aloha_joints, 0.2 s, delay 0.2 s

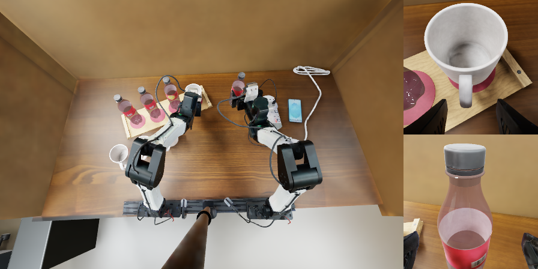R joints 11 111 58 41 -3 -1, 540 -138 176, 95 23 -19, 24 -97 1, 93. L joints -20 113 74 -5 -12 -10, 508 106 100, 73 -4 -68, -7 -100 -1, 44. Camera 56 25 879, 34 4 -94, 1 -100 -4
[-0.343, 1.975, 1.294, -0.092, -0.209, -0.172, 0.47, 0.185, 1.931, 1.014, 0.722, -0.051, -0.014, 1.00]

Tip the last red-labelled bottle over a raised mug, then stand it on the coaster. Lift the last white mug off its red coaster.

[-0.324, 2.045, 1.341, -0.070, -0.186, -0.160, 0.47, 0.207, 2.061, 1.135, 0.691, -0.003, 0.002, 1.00]
